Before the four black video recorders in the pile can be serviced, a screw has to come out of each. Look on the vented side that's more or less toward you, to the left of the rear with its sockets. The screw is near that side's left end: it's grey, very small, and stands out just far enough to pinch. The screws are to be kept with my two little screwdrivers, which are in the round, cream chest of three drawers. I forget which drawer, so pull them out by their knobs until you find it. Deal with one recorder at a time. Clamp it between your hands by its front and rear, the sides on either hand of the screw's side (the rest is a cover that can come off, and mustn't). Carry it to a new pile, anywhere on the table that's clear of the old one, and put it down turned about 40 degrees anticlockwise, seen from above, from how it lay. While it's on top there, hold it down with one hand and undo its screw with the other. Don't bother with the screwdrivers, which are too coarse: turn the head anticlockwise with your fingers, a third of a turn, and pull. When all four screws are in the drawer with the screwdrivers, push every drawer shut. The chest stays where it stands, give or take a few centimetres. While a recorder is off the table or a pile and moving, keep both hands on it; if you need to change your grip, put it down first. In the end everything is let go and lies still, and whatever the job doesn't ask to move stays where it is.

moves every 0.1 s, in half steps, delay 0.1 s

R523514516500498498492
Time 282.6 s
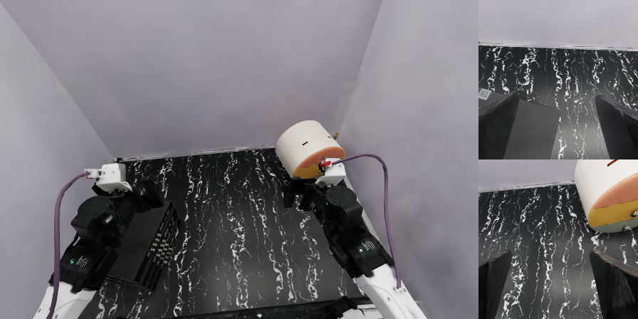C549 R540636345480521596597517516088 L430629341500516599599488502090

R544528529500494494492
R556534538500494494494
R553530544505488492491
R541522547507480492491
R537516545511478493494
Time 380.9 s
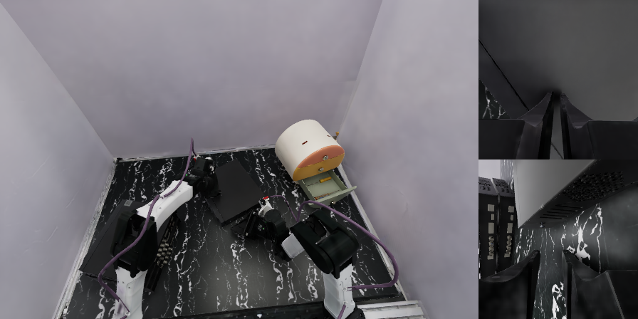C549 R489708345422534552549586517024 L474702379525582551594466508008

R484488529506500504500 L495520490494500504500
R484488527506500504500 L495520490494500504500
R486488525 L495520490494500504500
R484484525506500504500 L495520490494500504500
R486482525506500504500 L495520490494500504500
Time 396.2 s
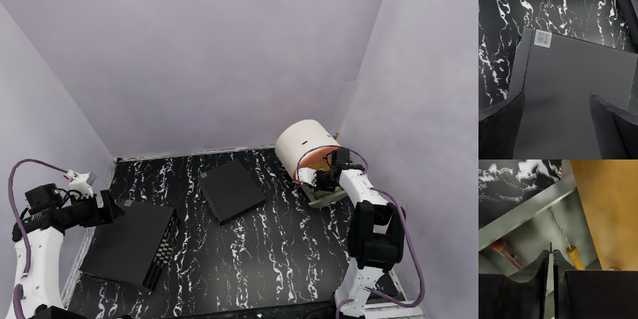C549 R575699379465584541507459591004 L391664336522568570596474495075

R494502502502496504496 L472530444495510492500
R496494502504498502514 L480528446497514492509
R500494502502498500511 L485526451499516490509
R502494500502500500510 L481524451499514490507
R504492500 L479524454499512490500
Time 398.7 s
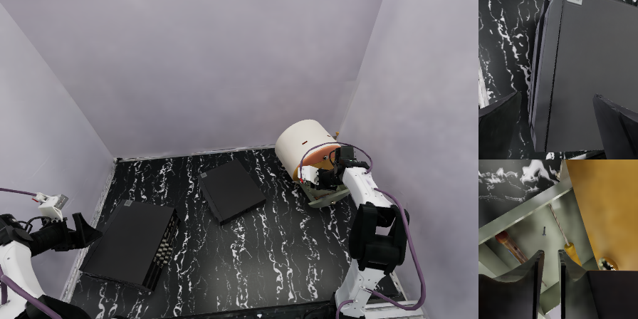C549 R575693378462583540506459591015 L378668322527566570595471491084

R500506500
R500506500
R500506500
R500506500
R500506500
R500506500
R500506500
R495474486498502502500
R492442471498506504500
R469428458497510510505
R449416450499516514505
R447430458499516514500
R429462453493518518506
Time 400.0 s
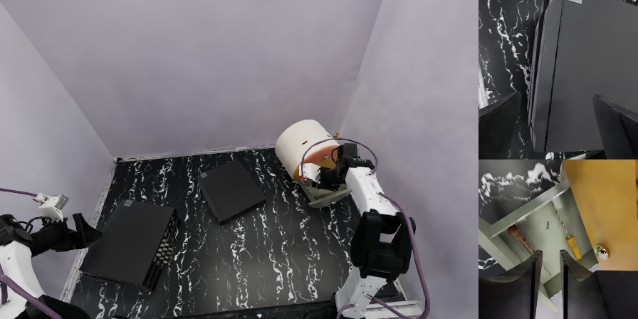C549 R571680373461581545512456589020 L378668322527566570595470492084

R417496448487518521505
R410512442482522523500
R405506447486524523505
R407492456492526524505
R411488460495528522500
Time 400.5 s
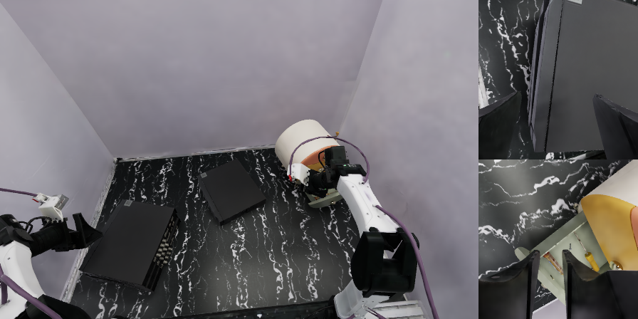C549 R555680364456580541523466591028 L378668322527566570595470492084

R440492474497524516500
R443496476497526516505
R441500476495528516505
R428502467495530516500
R441498476497524512500
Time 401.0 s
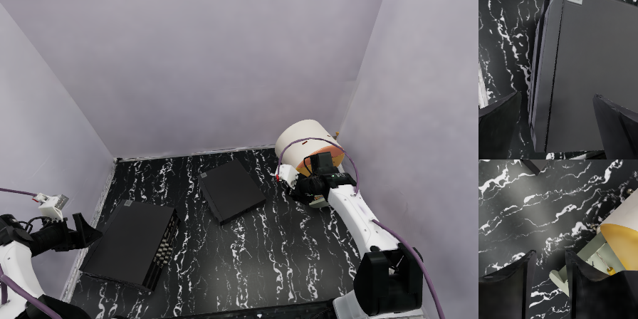C549 R539678356451576542535473590032 L378668322527566570595471491084

R443494478499526512506
R445494480497530514506
R432498473497532516500
R443498478497526512500
R443494480499528514505
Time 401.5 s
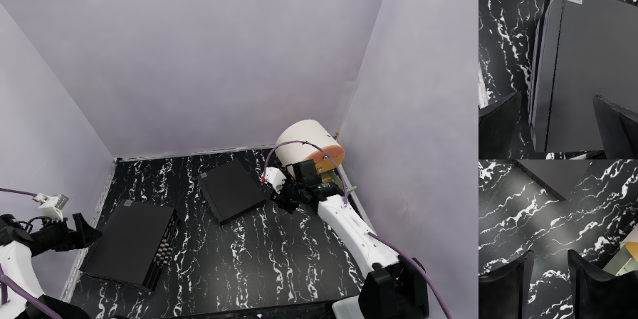C549 R526676349448573544545479587038 L378668322527566570595471491084

R445492482499530516505
R432494475499532518500
R443496482501526514500
R443494484501528514505
R443492486501532516505
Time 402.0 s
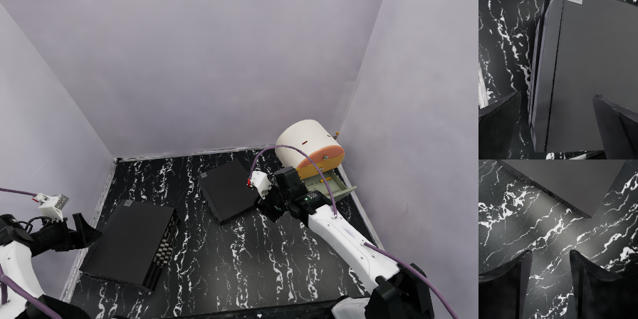C549 R515675344447571546553485583043 L378668322527566570595471492084

R429492479501534518500
R443492482501528516500
R445490486503530516505
R445490488503532518505
R431488481503534520500
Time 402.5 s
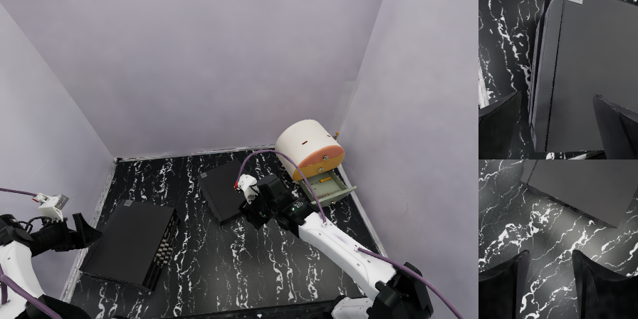C549 R501673338447568550564493577051 L378668322527566570595471492084

R441492484503528518500
R443492488501530518506
R440494492501534518506
R425494485501536520500
R434494492503528518500
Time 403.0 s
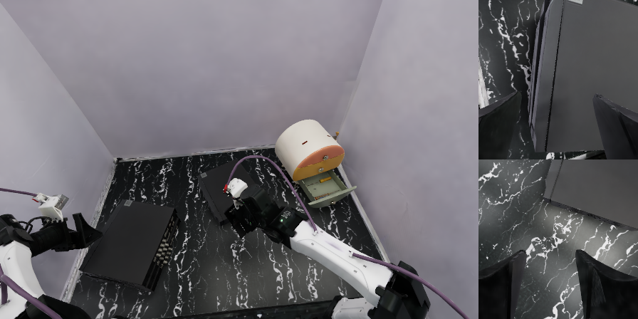C549 R489673330446566552570501571056 L378668322527566570595471492084

R432486497503530520505
R430474501504534524505
R412468496504536526500
R424474495506528522500
R426476495504530522505
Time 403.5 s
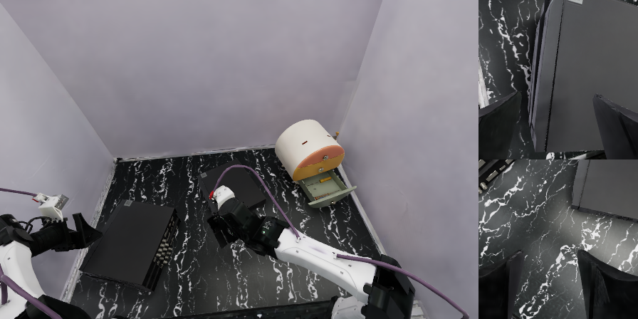C549 R477673324446564555575508565060 L378668322527566570595471492084

R428476499504534524505
R414472492504536526500
R428476493504530522500
R428478491504530522505
R428476495504534524505
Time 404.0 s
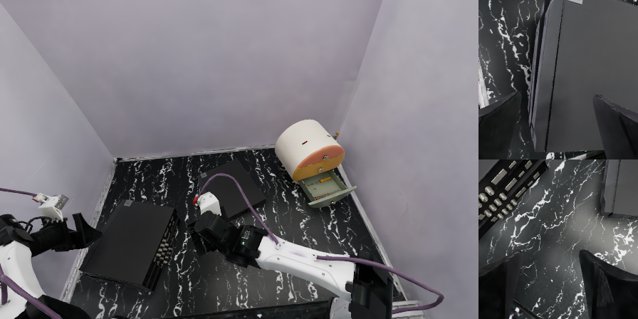C549 R465671319447561558581515557066 L378668322527566570595471492084

R415474488504536526500
R433480489504528522500
R437484488502530522505
R437484490502534522505
R419478484502536524500
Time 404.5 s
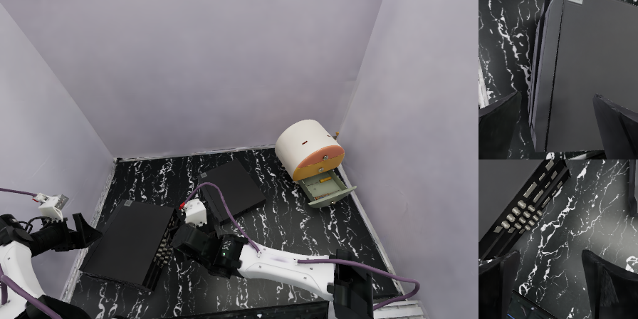C549 R450668315447556564584526547073 L378668322527566570595471492084

R437486486503530518500
R441494482501530516506
R445494486501532516506
R433488483503534520500
R445494482503528516500
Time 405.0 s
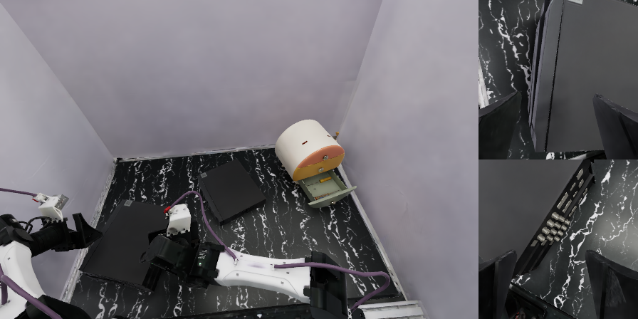C549 R436666309448552568585536538078 L378668322527566570595471492084

R459500483503528512505
R468500494503528510505
R468494500503526510500
R472498496505524508500
R478502495506522506500
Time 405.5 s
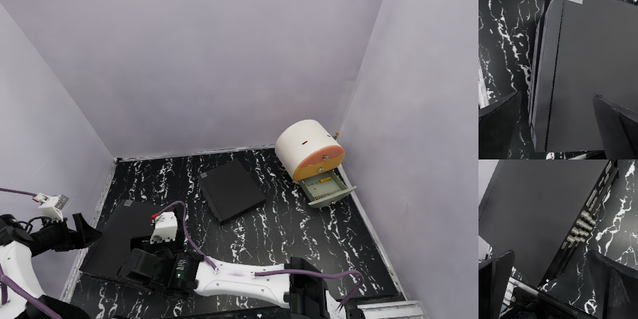C549 R429665306450551570585542531083 L378668322527566570595471492084

R484504497506520504500
R486502499506518504500
R488502501506518504500
R488500501508518505500
R486502499508516505500
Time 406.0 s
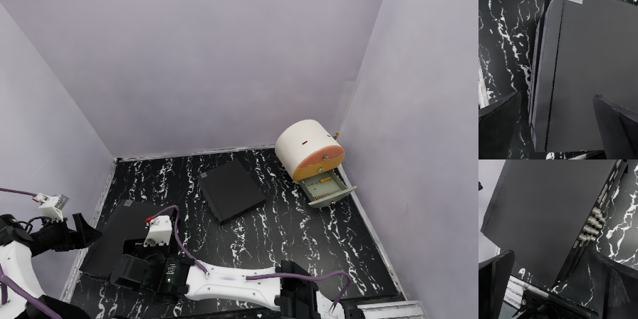C549 R425664305451551571585545527083 L378668322527566570595471492084

R490504499508514503500
R496504502508514503500
R500504506508514501500
R502502506508514503500
R502502506508512503500
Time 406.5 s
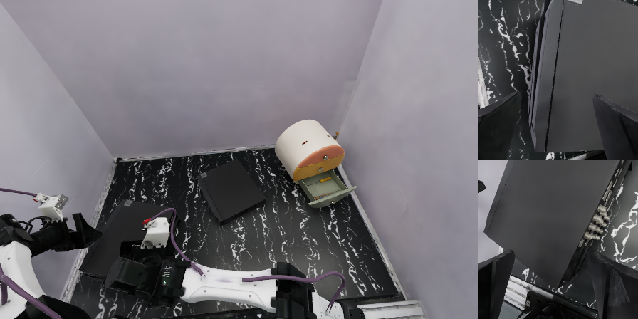C549 R424665304452550572585545525083 L378668322527566570595471492084

R502502506508512501500
R502504506508510501500
R500504506506508500500
R502500506506506500500
R502494506
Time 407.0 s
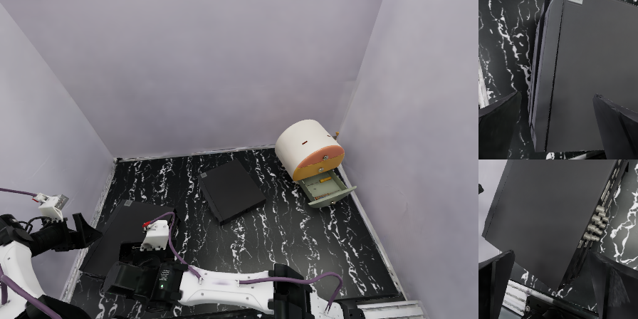C549 R424666304455548575587544523083 L378668322527566570595471492084

R502494504
R498496502
R498496500
hold
hold
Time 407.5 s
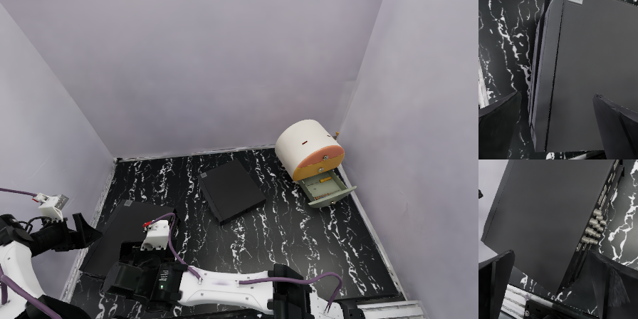C549 R424665305456547577587545522083 L378668322527566570595471492084

hold
hold
hold
hold
R503520516 L505522518496502498500
R502538534 L510542537492504495500
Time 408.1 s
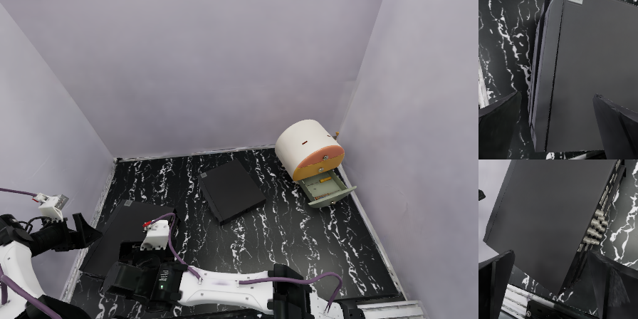C549 R424665305455546577586546522083 L378668322526566570595471492084

R505554550 L513562549488506493500
R504550558498496500500 L510570553487506489500
R502528554 L501558540491502491500
R495518544500494504500 L500546528493500491500
R490512529500494504500 L503536520495500492500
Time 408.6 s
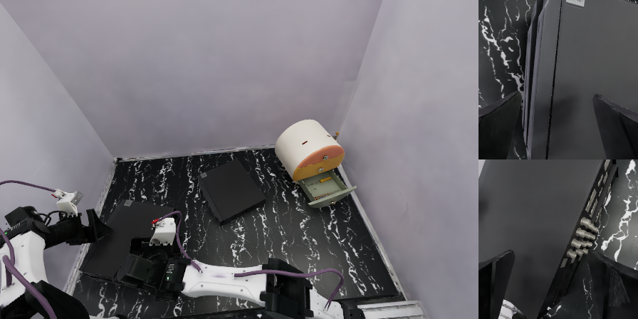C549 R425676313456548576587544522083 L381678329533569565593465490084

R491518521500494504500 L507532519493502489500
R495520516 L507530515493502489500
R495528518 L511526509493502487500
R493526518 L512520507495502490500
R491528515 L516518505495502488500
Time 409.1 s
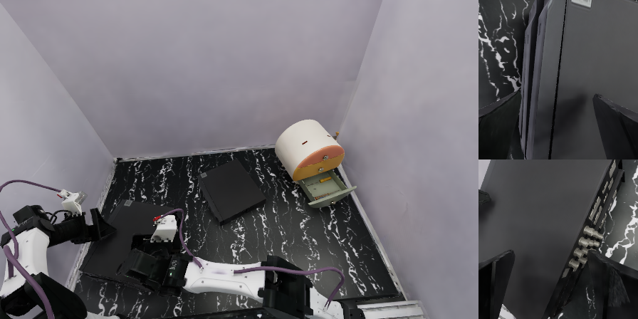C549 R423676314454546576585547523083 L382681330535569563592462491084

R491532515498496494500 L516518503495502488500
R489532515498496494500 L516516503497502488500
R487526515 L514514503497502490500
R485518515 L512512505499504490500
R485508513 L512510505499504492500
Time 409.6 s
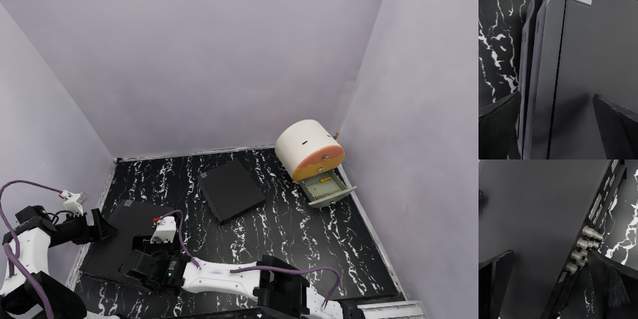C549 R422682315455548575586545524083 L383682330536570562591460492084

R489500513 L510508505499504492500
R491496513 L510506505499502492500
R491496513 L510502505500502494500
R493496514 L506498502
R493498514 L504496500
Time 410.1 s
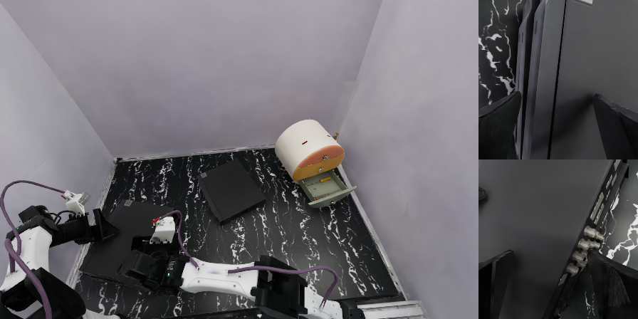C549 R421681315454547575586545524083 L384683330539569561590457491084

R495500512
R495502508
R498502502
hold
hold
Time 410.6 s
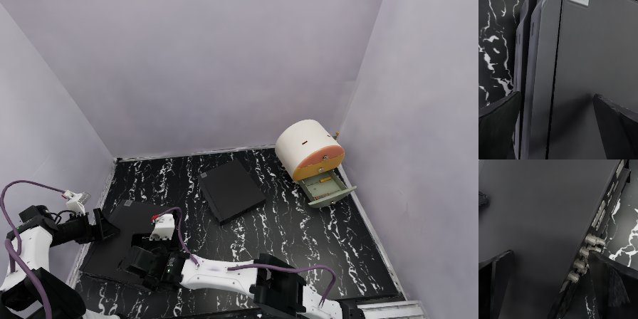C549 R421681317454548575586545524083 L384683330540568561589456491084

hold
R488500499 L508500499500500498500
R478500502 L518500495498500496500
R468488498499498508500 L535498490497502488500
R469484490499496514500 L549498485493504481500
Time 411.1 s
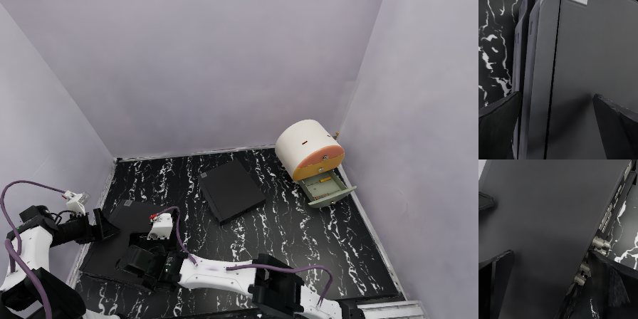C549 R418680317453547575585546525083 L385683330540568561589455491084

R467464486499496522500 L555490484494504478500
R459446485498496530500 L565484482494506474500
R466442502500496530500 L569484481496502472500
R473438514502498530500 L576482479496498470500
R475438516502494530500 L576482477496494470500
R477438516502490532500 L576482477496490468500
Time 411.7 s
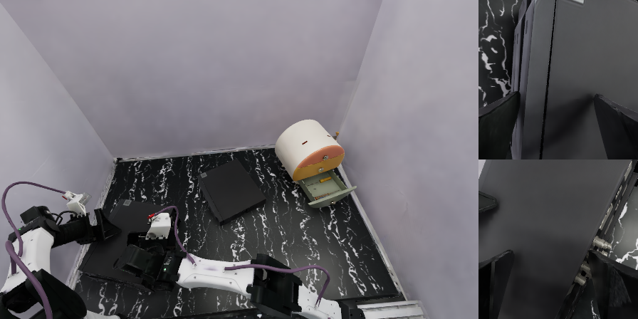C549 R418681318453547575586544526084 L385683330539568563590456492086

R479436519502488534500 L578482477498484468500
R479434519500484534500 L578484477498480468500
R480432523500476534500 L582484479500472470500
R478432525500470536500 L581484487502468470500
R478430527500460536500 L584482496506460474500
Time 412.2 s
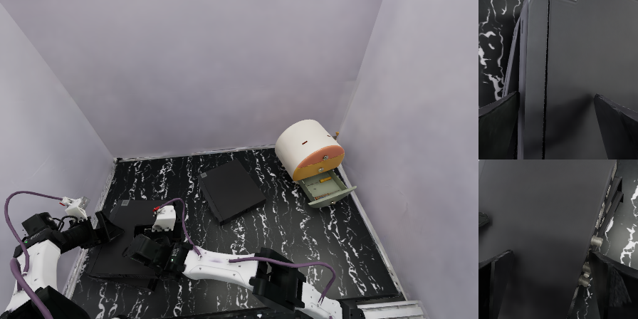C549 R424682328452547574586542529084 L390683328527564572589456506086

R476426526500454536500 L584482504510456477500
R469422512500454536500 L574480509511458479500
R461422491500454536500 L561480514511464479500
R450422469500454536500 L547478519511468481500
R447422456498452536500 L538478525513470487500
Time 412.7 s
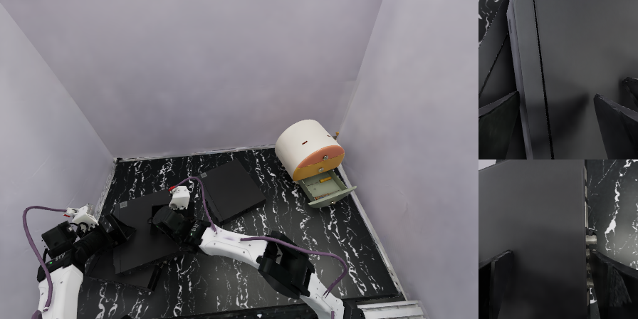C549 R429682342446546570583542536084 L398682328510561578584453526086

R451424461498450534500 L544474527519466489500
R454426469496446532500 L552468530525460492500
R456426471496446530500 L556462532527458490500
R452428465496446530500 L552456536529458488500
R445428454496448530500 L538454537529460486500
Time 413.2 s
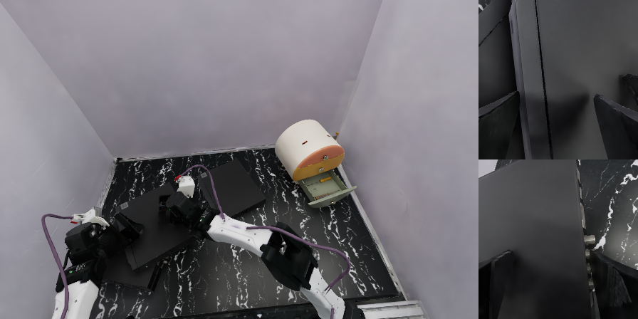C549 R433682351438547563579543544084 L406682329492559580578453542086

R440430446496448530500 L527452540531462488500
R436430440496452528500 L521450538531466488500
R434432439496454528500 L521450540533472490500
R446450446495458522500 L516464535525474492500
R457470453491462517500 L512480531519474493500
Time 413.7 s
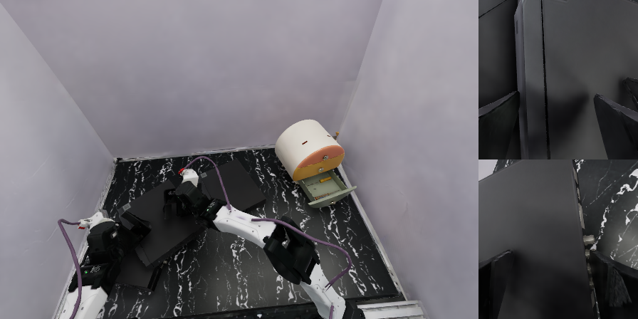C549 R434682354433548557575544550084 L409682330479558579570453554086

R468480464491468513500 L504492524512476497500
R480490475491474509500 L499500518506478498500
R491492487493480508500 L485502507506484498500
R500494494496486506500 L478500499506486500500
R506496502496490504500 L471496490508490503500
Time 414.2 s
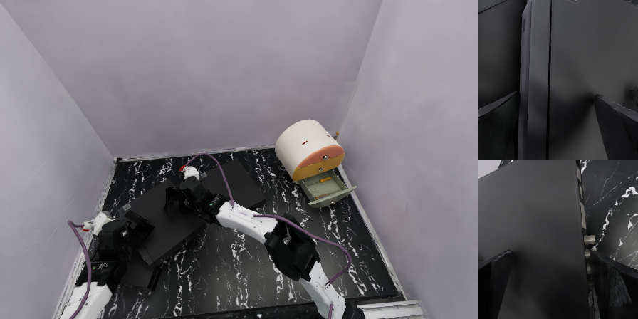C549 R434682355428548550570546555084 L409684330472559576566454560086

R510498507498494504500 L469498486506490502500
R513500509 L465498486506490504500
R513500509 L468494492506490506500
R513502509 L470498492503492508500
R514504505 L469500490503492508500
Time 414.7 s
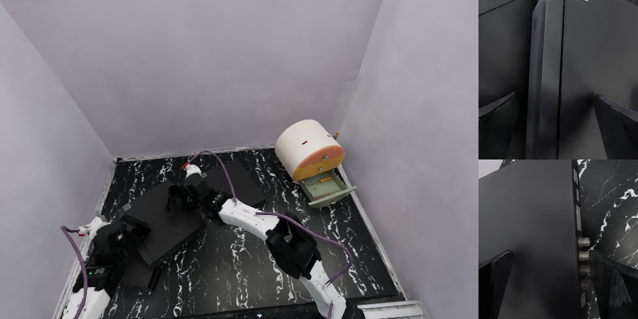C549 R436682357427548549568548555084 L407685328472559576563452560085

R512506503 L467498490503492510500
R504508494 L474498496503492510500
R499508488 L484498503503492510500
R497510484 L487498507503492510500
R497510484 L485498507503492510500
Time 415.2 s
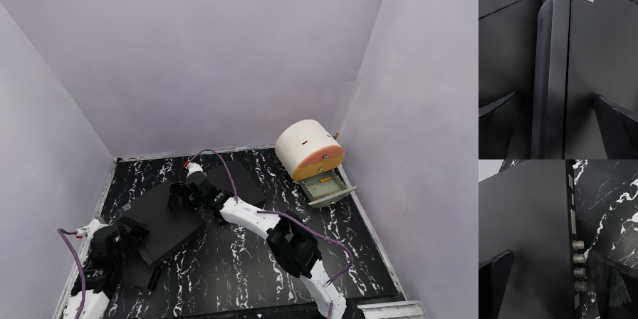C549 R437682358427547549568548556084 L406685327472559576563451560085

R499510488 L483498507503492508500
R501510490 L484498505503492508500
R501510490 L484498505503492508500
R501510488 L484498505503492508500
R501510490 L484498505503492508500
R501504490 L484498505501492508500
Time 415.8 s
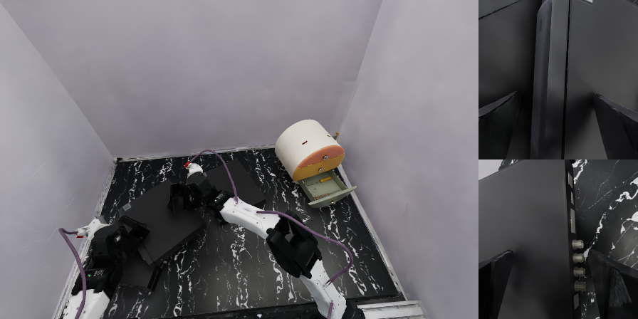C549 R437684357427548549568548555084 L406685328471558576563452560085

R496494494 L484498503501492508500
R496490494 L486498501502494506500
R496492494 L488500499500496504500
R496492494 L492500497
R498492496 L496500498
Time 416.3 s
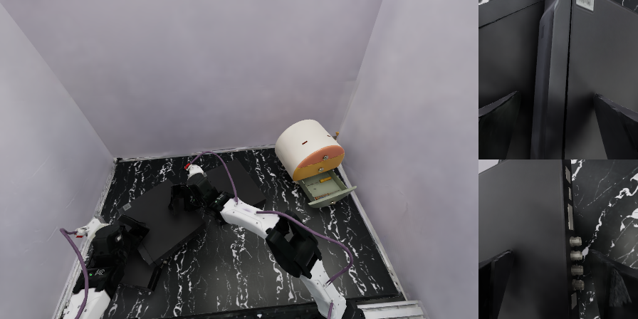C549 R437684357427548548568548556084 L405685328468556576563452561085

R498492496
R500492498
R500492500
R500492500
R500494500
R496494498 L510500507
R490494495 L521502515
R485494491 L521500519
R483494489 L525496522
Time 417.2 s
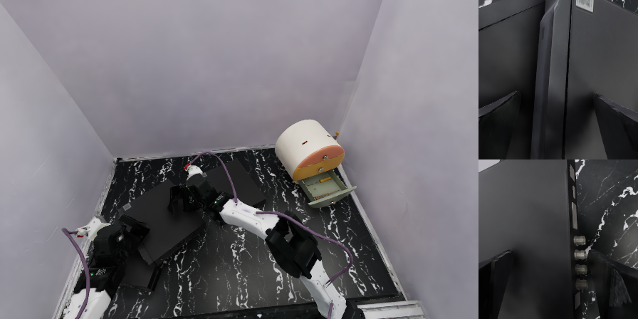C549 R436684355426548547567548557084 L405684329466556576564455562085

R483494491 L525498522
R482494493 L527500520502500494500
R470490474498496504500 L535494520505506488500
R459486459498488506500 L541488523509510485500
R452484447495484508500 L541484523511512483500
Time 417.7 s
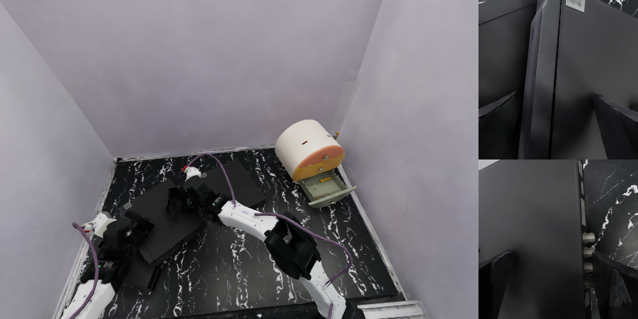C549 R435684355427548549568548556084 L407684332464555576563455563085

R451474451497484510500 L539478523511512485500
R449464454499484512500 L534472524513512487500
R455466461499486512500 L531474522513510487500
R458466465499488510500 L529476520511510487500
R462468469499490510500 L527476518511508489500
R466468474501490508500 L525478518509508489500
R469468480501492508500 L523480516509508491500
R473470484502494506500 L521482513507508490500
R473470484502494506500 L521482513507508490500
R473470484502494506500 L521480513509508491500
R473470484502494506500 L521480513509508491500
R473470484502494506500 L521482513507508490500
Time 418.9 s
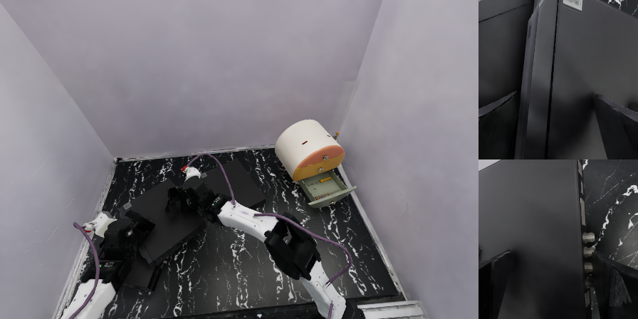C549 R435683355428549549569547555084 L407684332464555576563455563085

R473472484502492506500 L521482513507508490500
R473476486501492508500 L523482514509508489500
R475482486501492510500 L521482513509506491500
R475484486501492510500 L521482513507506490500
R477486486501492510500 L519482513507506490500
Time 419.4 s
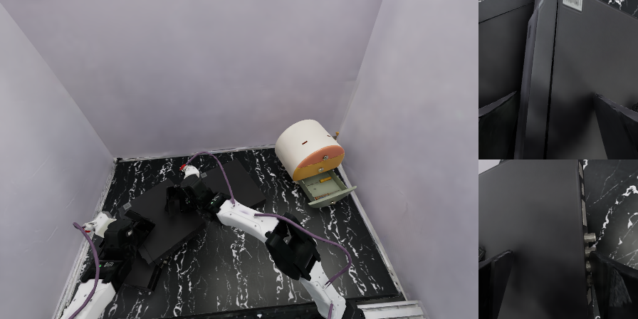C549 R435682354428549549570546555085 L407684332464555575563455563085

R477486488501492510500 L519482513509506491500
R479484489501492510500 L519482515511506491500
R479484489501494508500 L519482515511506493500
R481486489501494508500 L519482515511506493500
R483486489501494508500 L519484515511506493500
